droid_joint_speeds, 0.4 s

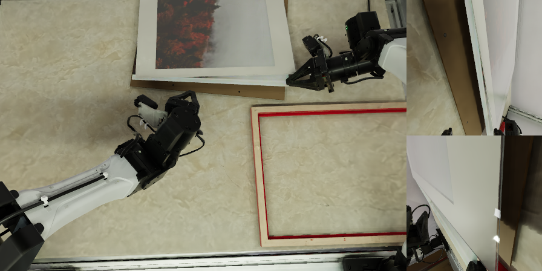R joints 4 140 106 -53 -60 12, 455 -221 50, -4 87 -50, -14 -50 -86, 2. L joints -50 119 71 12 -27 -108, 400 34 78, 80 -26 -54, 50 -18 84, 33. Camera 141 9 758, 25 -1 -97, -4 -100 0

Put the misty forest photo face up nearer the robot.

[-0.01, 0.05, 0.15, -0.18, -0.04, -0.03, 1.00, -0.09, 0.28, 0.11, 0.46, -0.10, 0.09, 0.64]
